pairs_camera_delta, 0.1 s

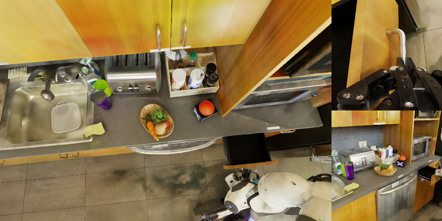R 513 381 1128, 59 -24 77, 10 97 22, 9. Camera 1095, -1 -29 -96

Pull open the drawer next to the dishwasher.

position x=+2 y=+10 z=-3 rotation rx=-0.9 ry=+0.6 rz=+0.3 grip=-9
